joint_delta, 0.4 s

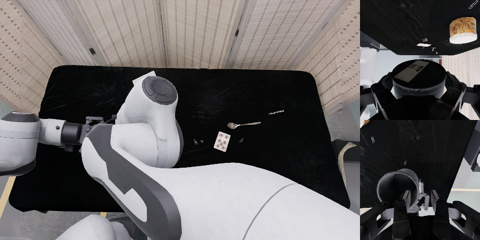R joints 28 -8 22 -138 43 146 60, 319 198 277, -3 49 -87, -100 -4 1, 36. L joints 44 12 -9 -142 -52 96 -68, 362 266 173, 5 -94 -35, 100 6 -1, 80. Camera 133 -9 861, 41 2 -91, 4 -100 -1

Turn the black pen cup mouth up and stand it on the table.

R510562509519515546470501 L500500500500500500502460
